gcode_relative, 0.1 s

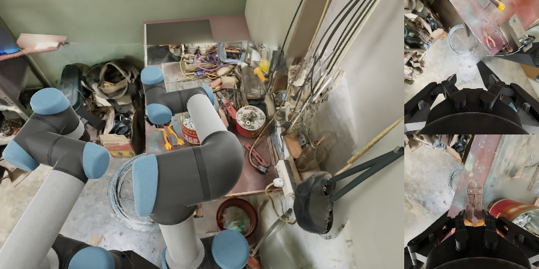R 540 -18 149, 0 0 -100, 39 -92 0, 42. L 322 211 303, -4 0 -100, -66 -75 3, 85. Camera -108 -106 1098, 51 -6 -86, -12 -99 0

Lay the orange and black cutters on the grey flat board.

T1 G91 G1 X22.3 Y8.7 Z-13.2 A0.0 B0.2 C-3.0 S2.3
